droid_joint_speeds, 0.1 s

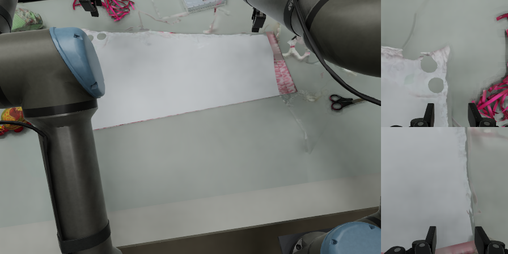R joints -79 -124 -81 -66 89 -65, 701 -310 86, 0 0 -100, 97 -24 0, 48. L joints -90 -143 -45 -83 89 284, 824 174 100, 0 1 -100, 97 -24 0, 43. Camera -25 4 856, 46 -7 -89, -15 -99 0

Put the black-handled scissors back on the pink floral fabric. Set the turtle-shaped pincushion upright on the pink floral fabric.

[0.00, 0.10, 0.16, -0.27, 0.00, 0.00, 0.45, 0.00, 0.00, 0.43, -0.46, 0.00, 0.01, 0.04]
